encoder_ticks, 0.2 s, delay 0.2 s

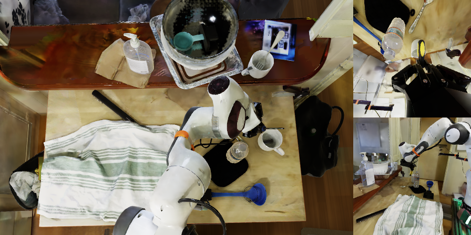R joints 16 23 -35 -103 -26 123 99, 594 -286 205, -11 -54 -84, 98 -21 1, 22. Camera 283 -32 1445, 24 4 -97, 14 -99 0
2226,2307,1651,873,1757,3448,3179,22

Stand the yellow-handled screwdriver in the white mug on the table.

2238,2366,1608,916,1677,3424,3224,0
